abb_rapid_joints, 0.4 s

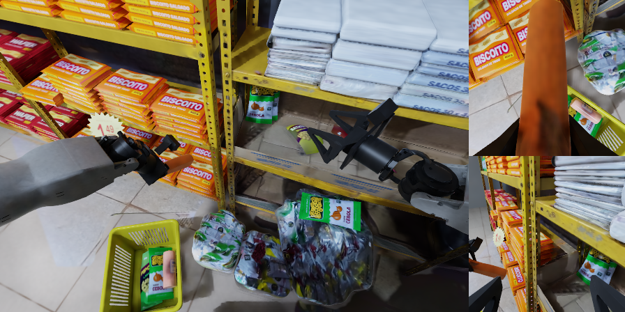R joints -69 -77 93 130 -72 13 -13, 522 -135 882, 74 67 -3, 67 -74 0, 75. L joints 70 68 -95 -108 65 50 -4, 561 291 634, 38 -10 -92, -70 -69 -21, 37. Torso joints -533. Base. Camera 164 59 1241, 60 0 -80, 0 -100 0
T_ROB_R: MoveAbsJ [-69.3,-77.1,93.1,129.8,-71.6,12.8,-13.1], vmax, fine, tool0;
T_ROB_R: g_MoveTo 75.4;
T_ROB_L: MoveAbsJ [69.9,67.7,-95.4,-108.2,64.9,50.2,-4.1], vmax, fine, tool0;
T_ROB_L: g_MoveTo 37.0;
Set_torso [-533.5];
Set_base [0.0,0.0,0.0];

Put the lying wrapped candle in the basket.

T_ROB_R: g_MoveTo 76.2;
T_ROB_L: MoveAbsJ [65.9,66.2,-96.0,-105.4,68.3,49.0,-11.1], vmax, fine, tool0;
T_ROB_L: g_MoveTo 26.1;
